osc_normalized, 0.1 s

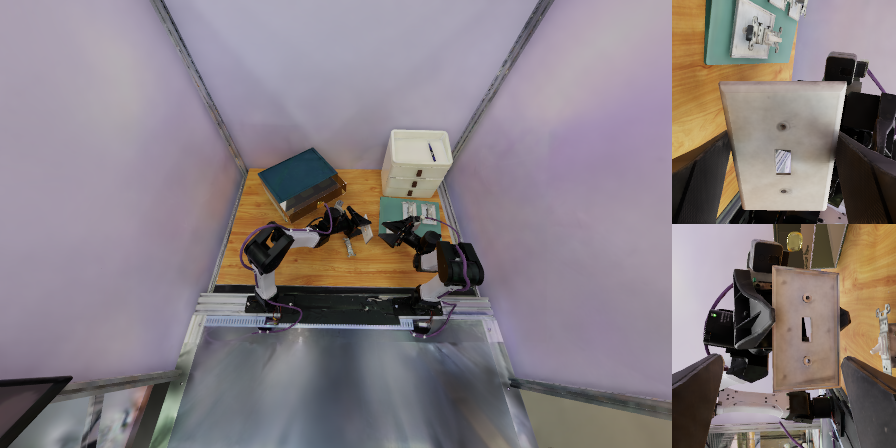R 286 -170 153, 64 77 -1, -3 1 -100, 85. L 316 -91 127, 47 -82 -33, 10 -33 94, 69. Camera -158 25 954, 50 1 -86, 2 -100 0

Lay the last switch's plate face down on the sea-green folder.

[0.000, 0.000, 0.000, 0.000, 0.000, 0.000, -1.00, 0.008, -0.013, -0.009, -0.034, -0.007, 0.002, -0.31]
